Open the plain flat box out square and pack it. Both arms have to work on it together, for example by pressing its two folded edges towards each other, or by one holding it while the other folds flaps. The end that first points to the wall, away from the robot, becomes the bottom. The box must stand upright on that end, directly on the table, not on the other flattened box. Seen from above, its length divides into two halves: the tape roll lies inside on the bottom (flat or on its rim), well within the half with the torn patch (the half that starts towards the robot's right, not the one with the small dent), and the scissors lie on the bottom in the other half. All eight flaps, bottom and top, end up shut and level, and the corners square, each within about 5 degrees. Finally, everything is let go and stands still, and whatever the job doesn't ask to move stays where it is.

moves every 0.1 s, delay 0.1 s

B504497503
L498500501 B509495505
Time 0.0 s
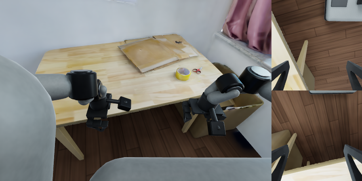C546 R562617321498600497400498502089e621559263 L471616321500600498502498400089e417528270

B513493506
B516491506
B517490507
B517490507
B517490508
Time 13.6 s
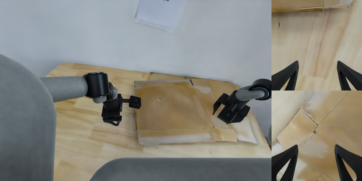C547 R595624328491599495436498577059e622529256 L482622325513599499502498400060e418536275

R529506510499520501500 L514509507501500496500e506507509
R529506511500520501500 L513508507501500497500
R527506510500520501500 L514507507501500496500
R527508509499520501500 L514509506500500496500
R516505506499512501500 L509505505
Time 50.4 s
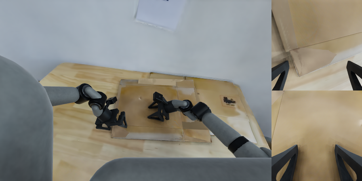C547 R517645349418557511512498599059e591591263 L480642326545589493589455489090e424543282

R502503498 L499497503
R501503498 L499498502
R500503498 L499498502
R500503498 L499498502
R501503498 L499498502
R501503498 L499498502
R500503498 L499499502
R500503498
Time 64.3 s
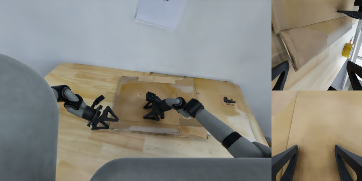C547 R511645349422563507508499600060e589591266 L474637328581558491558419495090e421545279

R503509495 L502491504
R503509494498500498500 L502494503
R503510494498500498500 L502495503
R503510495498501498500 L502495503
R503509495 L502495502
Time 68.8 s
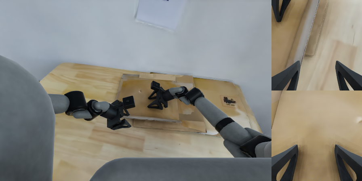C547 R518644365423563508513503599059e583588277 L494628326564576512510507401055e417533272

L503509501516510503500
R501501500 L504508501516511502500
R500502500 L508511502514509502500e502513503
R501504501 L514513501512507502500e504517505
R500507500 L518515500507503501500
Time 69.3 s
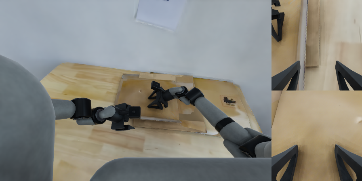C547 R518644365423563508512502599059e583588277 L501632325565574516489530405055e419537275

R500509499 L515514502504500501500
R500509499 L511513503503499501500
R500509498 L505513504503498501500
R501508497 L500510504503498501500
R501509496 L496511504503498501500
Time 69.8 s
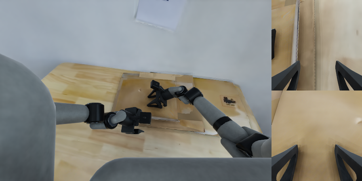C547 R517644367422562509512500599059e581588279 L510635324567573516487532406055e422544278

R501510496 L493512505502498502500
R501511495 L493513504502498502500
R501512495 L494511504502498501500
R501513494 L493511503502498501500
R502514493 L493510504502498501500
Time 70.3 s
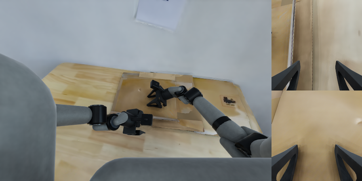C547 R517644368421561510512499599059e580588279 L511638325566573516487531406055e423546279

R503515493 L493510504503498501500
R503515493497501498500 L493509504503498501500
R503515492497501498500 L493507503502498501500
R503515492497501498500 L493505504502498501500
R503515492497501498500 L492505504502498501500
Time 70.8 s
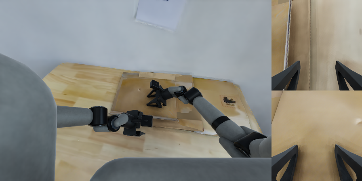C547 R517645368421561510511499599059e580588279 L511640325566573516487532406055e423548280

R503515492497501498500 L492505504502498501500
R503515492497501498500 L492505503502498501500
R503515492497501498500 L494503502
R503515492497501498500 L496502501
R503515491497501498500 L497502500
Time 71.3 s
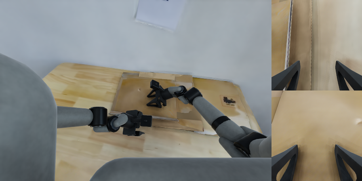C547 R517645368421561510511499599059e580588279 L510640326565574518488533406055e423548279

R503515491497501498500 L498501500
R503515492497501498500
R503515492497501498500
R503515492497501498500
R503515492497501498500
R503515491497501498500 L499495495500500500515
R503515492497501498500 L499489490500500500515
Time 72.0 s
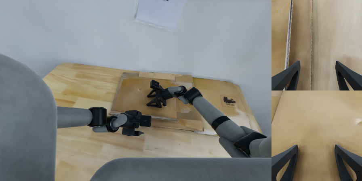C547 R517645368421561510511499599059e580588279 L509640326565574519489534406061e423546279

R503515492497501498500 L500478492500500500509
R503515492497501498500 L501471499
R503515492497501498500 L500476513
R503515492497501498500 L500485521501500501500
R503515492497501498500 L500493526501500502500
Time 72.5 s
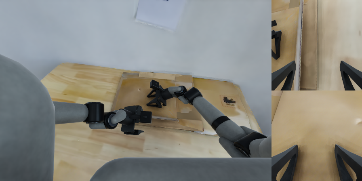C547 R517645368421561510511499599059e580588279 L509631327565573520489536407069e421541278

R503515492497501498500 L500497529501500502500
R503515492497501498500 L501497520
R503515491497501498500 L502500516500501501500
R503515492497501498500 L503502516
R503515492497501498500 L503502515
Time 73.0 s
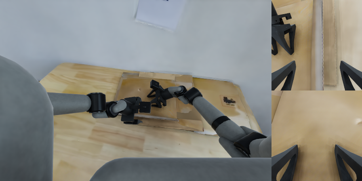C547 R517645368421561510511499599059e580588279 L507631339562575523488538408069e423542281

R503515492497501498500 L504505508
R503515492497501498500 L505510502
R503515492497501498500 L503511502
R503515491497501498500 L504506500
R503515491497501498500 L504504500
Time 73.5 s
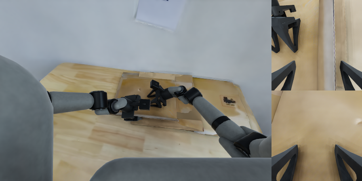C547 R517645368421561510511499599059e580588279 L508634343562575523489537408069e425545283

R503515492497501498500 L503505501
R503515492497501498500 L503505501
R503515492497501498500 L504505500
R503515492497501498500 L504505500
R503515492497501498500 L503505501
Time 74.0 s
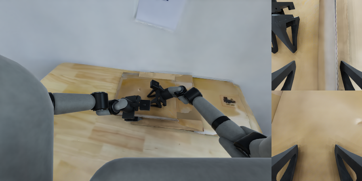C547 R517645368421561510511499599059e580588279 L508637344562575523489538408069e426547284

R503515492497501498500 L502503500
R503515492497501498500 L503501499
R503515491497501498500 L503500499
R503515491497501498500 L503500499
R503515491497501498500 L502500499
R503515492497501498500 L502500498
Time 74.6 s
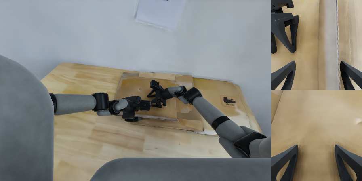C547 R517645368421561510511499599059e580588279 L509638344562575523489537408069e427548284

R503515492497501498500
R503515492497501498500
R503515492497501498500
R503515492497501498500
R503515492497501498500
R503515491497501498500
R503515491497501498500 L500500500501500500460
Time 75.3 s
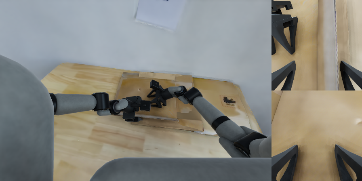C547 R517645368421561510511499599059e580588279 L509638344562575522488537408069e427548284

R503515492497501498500 L500500500501500500460
R503515492497501498500 L500500500501499500460
R503515491497501498500 L500499500500500500465
R503515491497501498500 L499499501500500500481
R503515491497501498500
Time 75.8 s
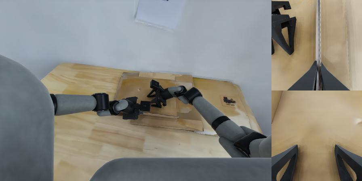C547 R517645369421561510512499599059e580588279 L509638344562575522488537408002e427549284

R503515491497501498500
R503515491497501498500
R503515491497501498500
R503515491497501498500
R503515491497501498500
R503515491497501498500
R503515491497501498500
R503515491497501498500
R503515491497501498500
R503515491497501498500
R503515491497501498500
R505504490497501498460
R507492490497501497460
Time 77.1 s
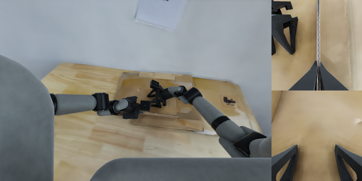C547 R517644368422562510512499599047e582587279 L509638344562575522488537408002e427549284

R518484489497501496460 L500500498497500501499
R523478487498500495475 L500500497495500501499
R518483489498499496493 L500500497496499501499
R521488487497499495500 L499500497496499501499
R526488486497500494500 L499499497494499501499
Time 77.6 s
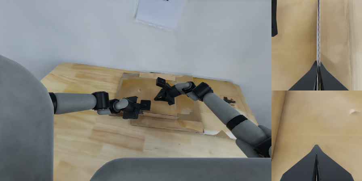C547 R528638364428569509513501599000e592584274 L509638342562576518488533406002e427548284

R528482485499499493500 L499499496493500501499
R520490489498500496500 L500500497496500501499
R520490489498500496500 L499500498496499501499
R523487486498500495500 L499500497494499501499
R528482484498499493500 L499500496493500501499
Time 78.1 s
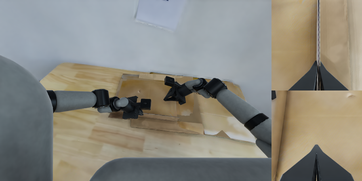C547 R540630359436576508513500599000e601577271 L509637340561578511487523404002e427547285

R521491489498500495500 L500500498496500501499
R517492485499498495500 L501499497496499501499
R520488481499496493500 L501498497494499501499
R516490484499496494500 L499499498495499501499
R510497485501493493500 L500499500497500501499
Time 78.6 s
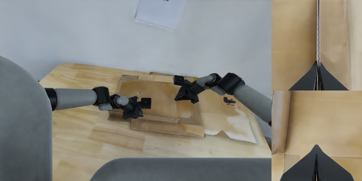C547 R553625354446584507510498599000e609569266 L509637338560580504487515402002e427546285

R499498481503487493500 L500499500497500501499
R493498477505482493500 L501499500497500500499
R496499479506482492500 L500499501497499500499
R495500478505482492500 L499499501497499501499
R493500477505482492500 L500499501497499501499
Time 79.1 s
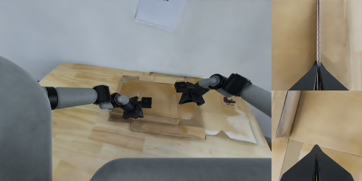C547 R553625346457590502484490598000e614563264 L509637337560580499486510401002e428546286

R495499479506482492500 L500499501497499501499
R495498480506482492500 L499499501
R495499479505482492500 L499499501497499500499
R494499478505482492500 L499499501497499500499
R494499479506482492500 L499499501497499501499
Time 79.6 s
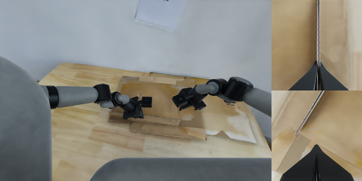C547 R552625337471596502454484587000e616557262 L509637336559580495486505401002e428546286

R494499479506482492500 L499500501497499501499
R494499479505482492500 L499500501497499501499
R494499478505482492500 L499499501497499501499
R494500478505482492500e503483499 L499499500497499501499
R494500477505482492500e503482500 L499499501497499501499
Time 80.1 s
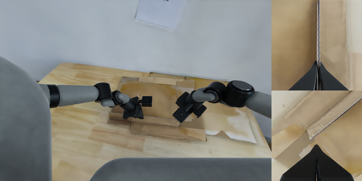C547 R550625328486599505428486567000e618552260 L509637335558581492486500401002e429546287

R495497481506483493500 L499500501
R495493485507483493500 L498500501497500500499
R494497481506482493500 L498500501497500500499
R493499478505482492500 L499499501497499501499
R494500478505483492500e499483501 L500500500497499501499
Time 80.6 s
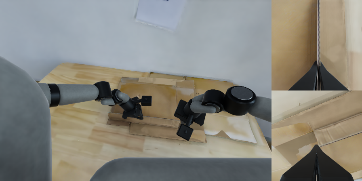C547 R549624321497599515409491541000e619547259 L508637335558581488486495401002e429546287

R494500478504483492500e498478503 L500499499497499501499
R495496490507484493500 L499499500497499500499
R493499496508485494500 L499499500
R487515499503490497500 L500499502498499501499
R480524503500494499500 L500500502
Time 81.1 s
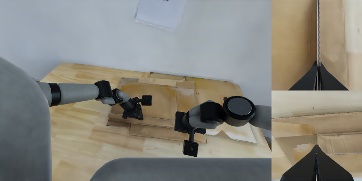C547 R547627314505597523401501516000e617544261 L509637333557580485486491401002e429546288

R484522510e489523516 L500499502
R485520504e490513514 L499499503
R487514507 L499499502
R491509515 L499499502
R488508507
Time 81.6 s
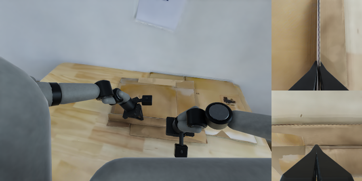C547 R543637319507597524401504515000e613553266 L509637334557580484487490401002e430546288

R490508504
R492507502
R493507500e496502506
R493506499e496500506
R494504500
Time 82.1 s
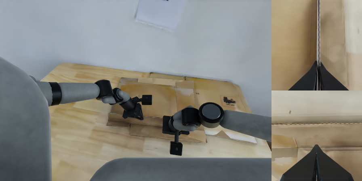C547 R541642320507597523401504514000e611557268 L509637334557581484487490401002e430546288

R494501504
R494502503
R495502502
R495501500
R496501499
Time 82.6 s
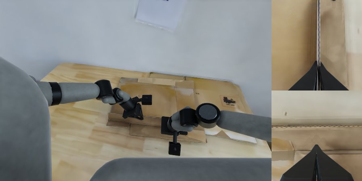C547 R540643322507597524401504514000e610557270 L509637334557581484487490401002e430546288

R496500499
R496500499
R496499498
R496499498
R497499499
R498500499
R498500499
R498500499
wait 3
R500505504500498501500
R500508508501498501500
R501509507
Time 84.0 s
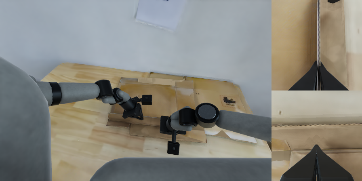C547 R539643324504597525401501514000e610558270 L508637334557581484487490401002e430546288

R501509502
R500509500
R502506500500498500500
R502505500
R502506499
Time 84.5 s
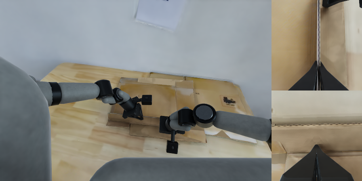C547 R539646325503597526401500513000e608560271 L508637334557581484487490401002e430546288

R503507499
R504509498
R504509498
R504509498
R504508497
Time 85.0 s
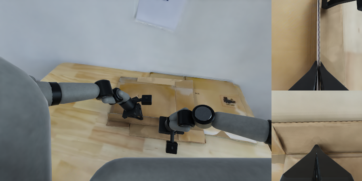C547 R538647325503596526401499513000e608561271 L508637334557581484487490401002e430546288

R505507497
R505507497
R505507497
R505506497
R505507497
R505507497
R505507497
R505506497 L500496500
R505506497 L501491500
R505507497 L502487500
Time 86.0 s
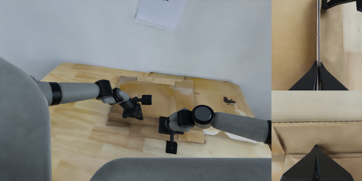C547 R538647326502596527401499513000e608561271 L508637334556581485488490401002e429545288

R506507497 L503484500
R506507497 L505482499
R506507496 L506481498
R506507496 L507480498
R505506496 L508480498
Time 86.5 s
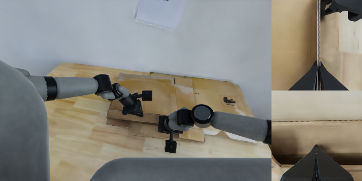C547 R537647326502596527401499513000e608562271 L508630334556581485488490401002e428541287

R504506496 L506487498
R504506495 L504494498
R504505495 L502499498
R504505495 L502499498
R504506495 L502499498
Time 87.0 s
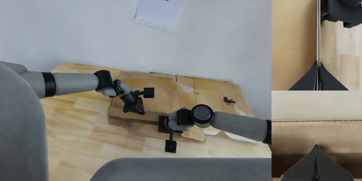C547 R537647327502596527401499513000e608562271 L509626334556581485488490401002e428539287

R504506495 L502499498
R504505495 L502499498
R504506495 L501499499
R504505495 L501500498
R504505495
R504505495 L504493498
R504505495 L507486498
R504505495 L511483498
R504506495 L511484498
R504506495 L513484498
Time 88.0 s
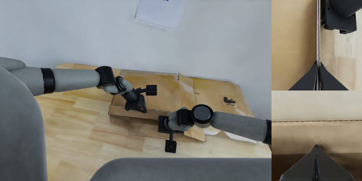C547 R537647326502596527401499512000e608562271 L511622334555582485489489401002e428536288

R505506496 L518480498
R505506496 L519481499501501498499
R505506496 L521481498501502497499
R506508495 L517486499501502497499
R505506497 L506495501
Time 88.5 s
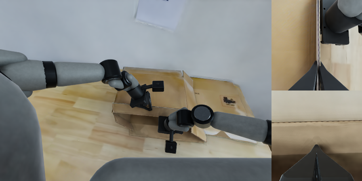C547 R537647326502596527401499512000e608562271 L518615332556581484487489401002e429534289

R505505497 L501499502
R505505497 L501499503
R505505497 L501499503
R505505497 L500499503
R505505497 L500499503
R505505497 L500499503
R505505497 L500499502
R505505497 L500500502
R505505497 L500500502
R504494488499500498540
R504482479499500498540
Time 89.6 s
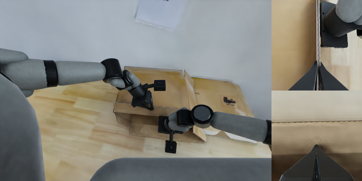C547 R538647326503596527401499512008e609560270 L518615333557581484487490401002e430534289

R505474472499500499540
R508469479501501500531 L498502499
R521473483501501499518 L498502499
R528477483500501499507 L498502499
R528482484 L499502499
